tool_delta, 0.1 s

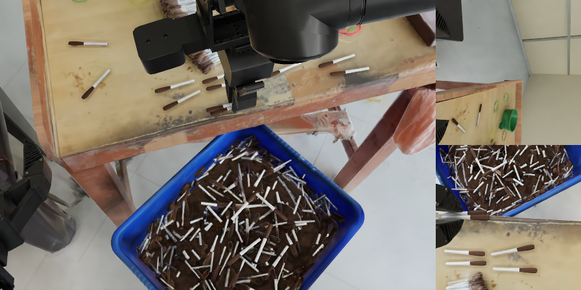R 31 563 332, 1 100 -2, -31 2 95, 8. L -286 505 232, -22 28 94, 97 -1 23, 94. Camera 609, 0 91 42, 100 0 0

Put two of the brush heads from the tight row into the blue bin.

R511470505503499497492
